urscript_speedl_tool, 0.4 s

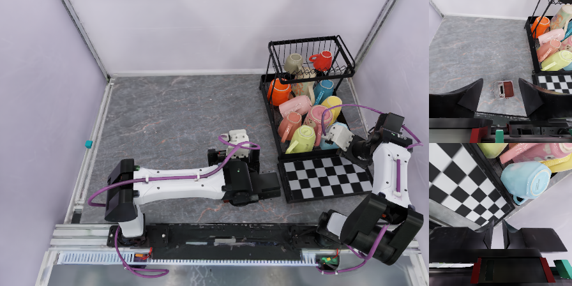R 442 805 400, -7 91 42, 51 -33 80, 24. L 29 714 359, -8 40 91, 100 0 9, 87. Camera 942, -3 87 50, 100 3 0

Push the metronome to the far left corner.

speedl(in_tool([-0.121, 0.047, 0.044, -0.03, -0.31, -0.31]), a=5) # right
rq_move(234) # right
speedl(in_tool([-0.037, 0.026, 0.002, 0.02, 0.01, 0.02]), a=5) # left
rq_move(0) # left
